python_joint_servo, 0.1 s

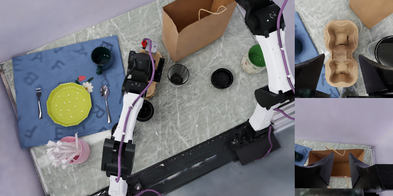R joints -2 109 138 -46 -6 -1, 509 -300 445, 95 8 -29, 8 -100 -2, 39. L joints -36 116 92 -21 2 2, 424 -13 127, 56 -45 -70, -63 -78 0, 87. Camera 66 139 1309, 20 -8 -98, -42 -91 -1
right.servo_j([-0.026, 1.908, 2.400, -0.806, -0.106, -0.012])
right.gripper.move(0.039)
left.servo_j([-0.633, 2.021, 1.600, -0.366, 0.031, 0.028])
left.gripper.move(0.087)

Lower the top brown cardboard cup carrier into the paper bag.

right.servo_j([-0.130, 1.998, 2.481, -0.825, -0.232, -0.079])
right.gripper.move(0.040)
